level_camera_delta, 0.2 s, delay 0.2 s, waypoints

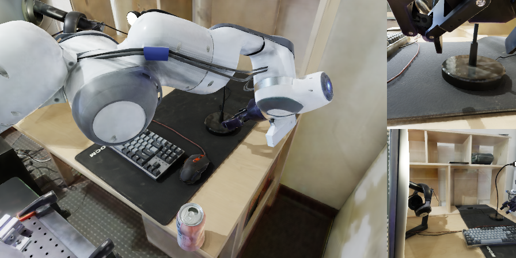R 126 545 687, -52 68 52, 70 -1 71, 88. Camera 616, 0 65 76, 100 1 0

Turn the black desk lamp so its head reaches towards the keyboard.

R508477475497500500499
